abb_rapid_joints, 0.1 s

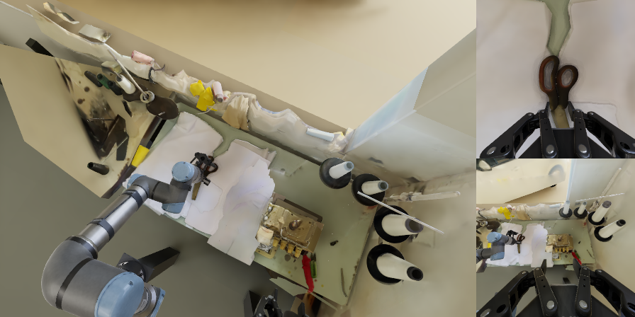R joints 97 -113 75 -80 -93 6, 341 -172 603, 46 0 -89, -1 -100 0, 61. L joints -83 -109 -118 -35 88 14, 551 258 24, 13 -2 -99, -13 -99 0, 44. Camera 449 6 1215, 21 11 -97, 44 -90 0
T_ROB_R: MoveAbsJ [97.1,-113.0,75.4,-79.7,-93.4,6.0], vmax, fine, tool0;
T_ROB_R: g_MoveTo 61.5;
T_ROB_L: MoveAbsJ [-82.7,-109.1,-118.4,-35.5,88.0,14.1], vmax, fine, tool0;
T_ROB_L: g_MoveTo 43.8;

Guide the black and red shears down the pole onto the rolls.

T_ROB_R: g_MoveTo 61.4;
T_ROB_L: MoveAbsJ [-82.7,-108.4,-118.2,-36.3,88.0,14.1], vmax, fine, tool0;
T_ROB_L: g_MoveTo 3.6;
